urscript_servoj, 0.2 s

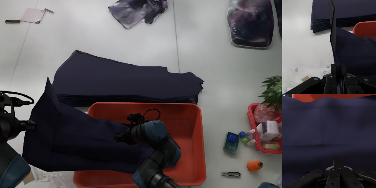R joints -37 -101 -106 -31 107 57, 434 181 235, 7 57 -82, 2 -82 -57, 0. L joints -37 -69 -81 -101 73 50, 385 466 554, 43 7 -90, -1 -100 -8, 9. Camera 146 52 1277, 47 3 -88, 6 -100 0
servoj([-0.6443, -1.7680, -1.8532, -0.5334, 1.8627, 0.9970]) # right
rq_move(254) # right
servoj([-0.6531, -1.2007, -1.4054, -1.7688, 1.2748, 0.8798]) # left
rq_move(229) # left

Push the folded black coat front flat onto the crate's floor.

servoj([-0.6432, -1.7761, -1.8528, -0.5269, 1.8615, 0.9994]) # right
rq_move(255) # right
rq_move(255) # left
